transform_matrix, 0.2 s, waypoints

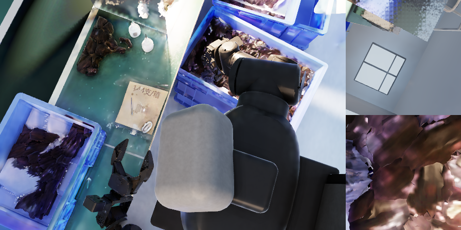R 127 -513 -239, 0 3 -100, -77 64 2, 81. L 266 -35 201, -3 -96 28, -89 15 42, 89. Camera 129 35 1084, 7 -21 -98, -94 -33 0
right matrix: -0.639 -0.769 0.000 0.127 -0.769 0.639 0.032 -0.513 -0.024 0.021 -0.999 -0.239; gripper: 0.081
left matrix: 0.448 -0.894 -0.030 0.266 0.241 0.152 -0.958 -0.035 0.861 0.422 0.284 0.201; gripper: 0.089

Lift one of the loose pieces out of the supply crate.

right matrix: -0.646 -0.763 0.000 0.127 -0.763 0.646 0.032 -0.513 -0.024 0.020 -0.999 -0.243; gripper: 0.080
left matrix: 0.449 -0.893 -0.028 0.266 0.241 0.151 -0.959 -0.035 0.861 0.424 0.283 0.201; gripper: 0.088
